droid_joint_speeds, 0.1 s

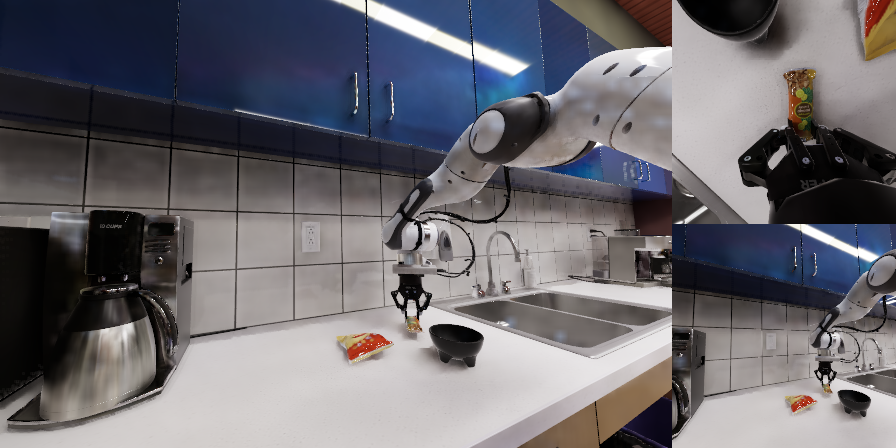R joints -5 44 -3 -84 8 119 21, 677 -70 30, -14 10 -98, 57 82 1, 33. Camera 33 447 291, 93 -36 8, -36 -93 -2

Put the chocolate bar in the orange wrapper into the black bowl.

[0.06, -0.99, 0.03, -1.27, -0.20, 0.89, -0.37, 1.00]
